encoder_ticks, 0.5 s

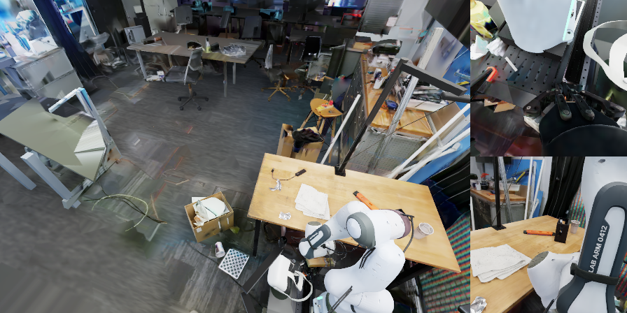R joints -4 13 32 -168 -4 146 13, 120 111 -107, -51 -19 -84, -35 94 0, 16. Camera -365 410 1286, 66 22 -72, 32 -95 0
2007,2192,2416,139,2007,3708,2191,16

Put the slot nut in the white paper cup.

1990,2137,2451,148,2065,3653,2149,0
